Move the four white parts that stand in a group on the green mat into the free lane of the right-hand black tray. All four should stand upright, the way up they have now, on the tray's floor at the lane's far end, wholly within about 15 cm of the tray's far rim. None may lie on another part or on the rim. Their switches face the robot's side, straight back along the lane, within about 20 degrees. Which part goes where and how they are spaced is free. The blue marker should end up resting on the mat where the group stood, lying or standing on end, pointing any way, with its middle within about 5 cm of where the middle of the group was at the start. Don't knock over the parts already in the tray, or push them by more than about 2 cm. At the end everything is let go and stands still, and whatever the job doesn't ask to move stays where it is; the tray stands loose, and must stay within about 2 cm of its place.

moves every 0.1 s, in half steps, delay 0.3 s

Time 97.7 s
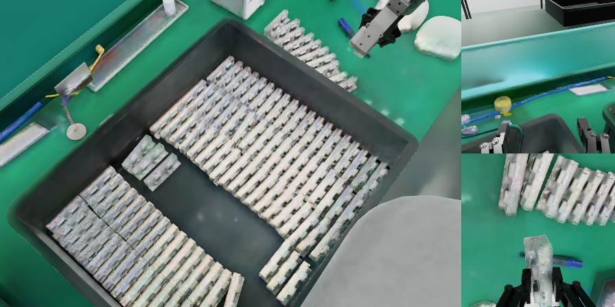C564 R574696417483596522425473561022e617598340 L394643247442524578580499560072e492664159

R387444451506502510490
R386464435504502507490
R384476426502502506490
R382488415502504506490
R381494410502504506490
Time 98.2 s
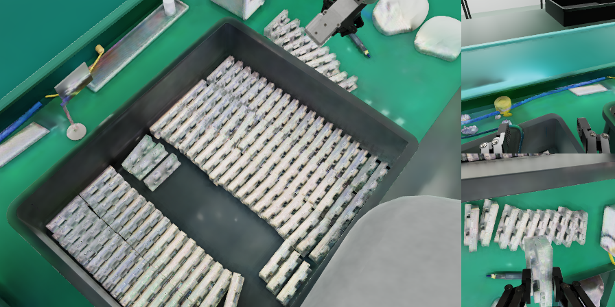C564 R547681407478593528430465562022e618597339 L394643247442524578580499560072e492664159

R383502406
R385508406501500501490
R391518404499500499490
R394524401e417562533
R400534402496496496490e409570527
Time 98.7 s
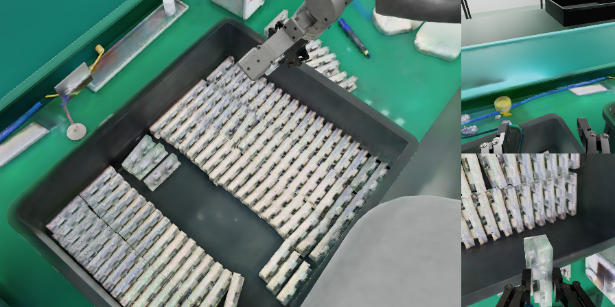C564 R521681387477592530434462565022e610601344 L394643247442524578580499560072e492664159

R406550394492498494490
R410554398493496493490
R411558400492494491490
R415560401491494490490
R415558404492494491490
